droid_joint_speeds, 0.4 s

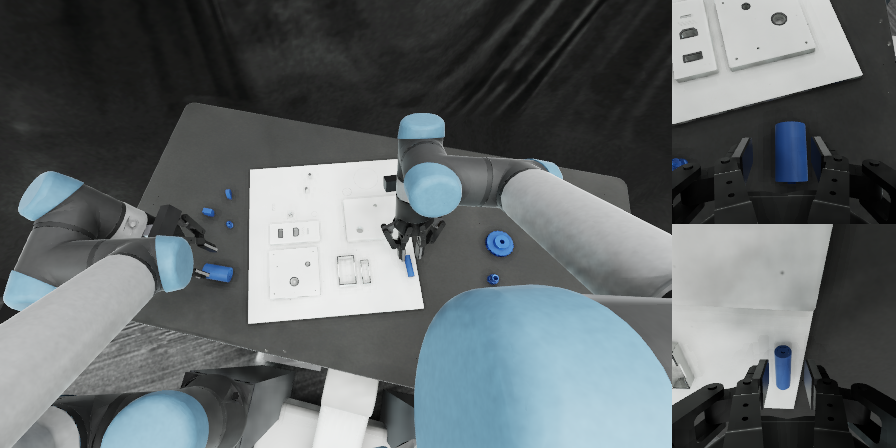R joints -174 -68 112 -104 -96 -11, 391 -97 43, -47 -16 -87, 32 -95 0, 29. L joints -167 -94 144 -132 -119 105, 284 330 78, 0 -50 -86, -100 -1 1, 46. Camera 143 26 758, 37 7 -93, 18 -98 0

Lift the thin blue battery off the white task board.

[0.00, 0.02, 0.01, -0.03, 0.00, 0.00, 0.66, 0.00, 0.00, 0.00, 0.00, 0.00, 0.00, 0.46]
